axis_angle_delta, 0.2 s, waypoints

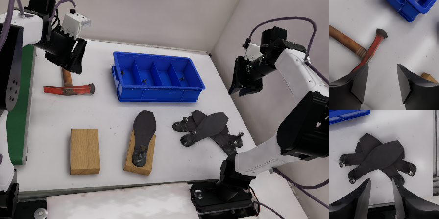R 269 -380 204, 48 -8 -87, -17 -99 -1, 36. L 397 135 155, 41 -64 -64, -75 -64 16, 46. Camera -267 192 715, 61 -39 -69, -25 -92 30

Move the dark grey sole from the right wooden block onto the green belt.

right position: 0.0 0.0 0.0; gripper: 3.6
left position: -4.3 -3.6 2.1; rotation: -0.21 -0.14 -0.97 11.2; gripper: 4.6
